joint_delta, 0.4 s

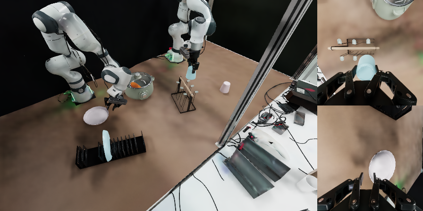R joints 2 7 29 -147 -26 126 72, 311 -412 60, -18 -45 -87, -29 -82 49, 36. L joints -6 9 -30 -110 7 119 72, 502 208 260, 1 0 -100, -94 34 -1, 63. Camera 1164 -592 913, -56 41 -72, 59 80 0

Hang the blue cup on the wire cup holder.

R509498492498490497508501 L501504495508500486501460
